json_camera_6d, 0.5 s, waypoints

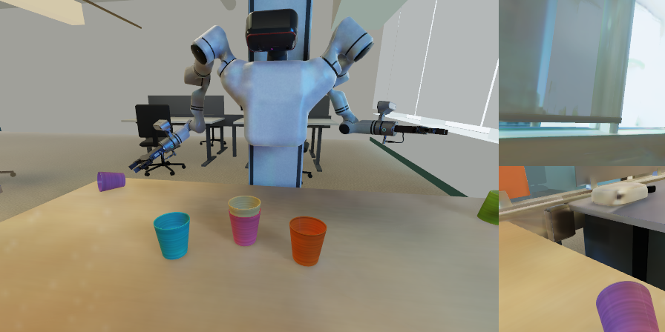R -464 6 961, -66 61 -43, -65 -18 74, 63. L 645 -116 798, 68 18 -71, -73 5 -68, 63. Camera 341, 0 -96 -28
{"right": {"position": [-0.464, 0.006, 0.961], "rotation": [-0.375, -0.771, -0.515, -0.647, -0.181, 0.741], "gripper": 0.063}, "left": {"position": [0.645, -0.116, 0.798], "rotation": [0.089, -0.982, -0.167, -0.731, 0.049, -0.681], "gripper": 0.063}}

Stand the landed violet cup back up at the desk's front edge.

{"right": {"position": [-0.505, 0.054, 0.942], "rotation": [-0.387, -0.719, -0.577, -0.679, -0.201, 0.706], "gripper": 0.064}, "left": {"position": [0.644, -0.116, 0.798], "rotation": [0.090, -0.982, -0.166, -0.731, 0.048, -0.681], "gripper": 0.064}}
